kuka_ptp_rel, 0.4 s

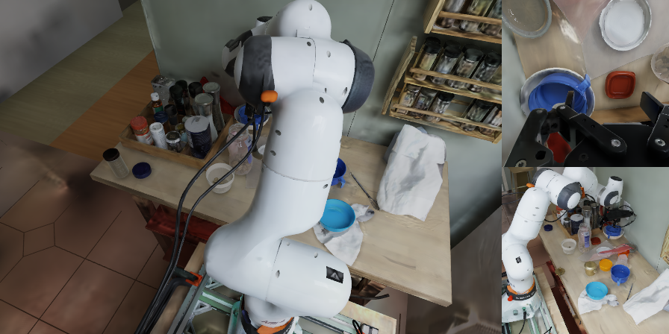R joints 3 28 21 -102 -6 129 -59, 601 250 124, -5 8 -100, -99 11 6, 87. Camera -202 -32 854, 60 22 -77, 35 -94 0

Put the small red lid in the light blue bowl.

PTP_REL {A1 -1.13, A2 -0.55, A3 2.19, A4 -1.46, A5 -3.26, A6 0.42, A7 -12.59}
GRIP(87.4)
